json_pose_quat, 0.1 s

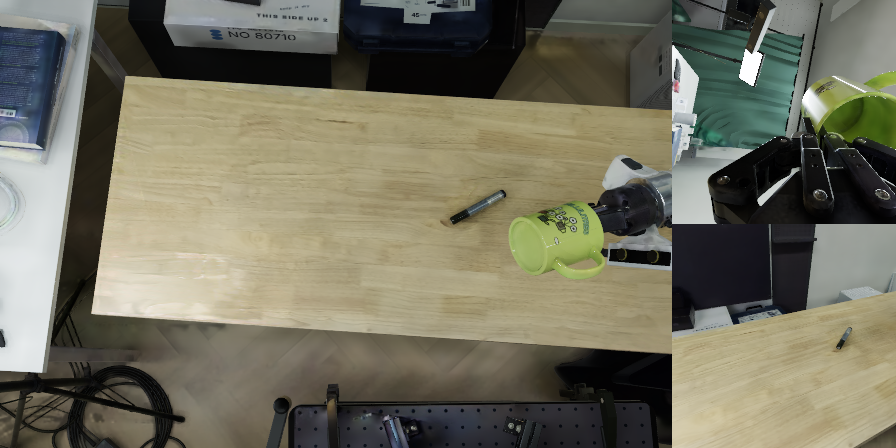R 431 -97 382, -29 92 27, -19 -34 92, 6. Camera 261 226 1340, 19 0 -98, -2 -100 0
{"arm": {"position": [0.431, -0.097, 0.382], "rotation": [0.005, 0.175, -0.576, -0.798], "gripper": 0.006}}

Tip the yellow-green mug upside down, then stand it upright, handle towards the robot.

{"arm": {"position": [0.448, -0.136, 0.334], "rotation": [0.003, 0.205, -0.669, -0.715], "gripper": 0.000}}
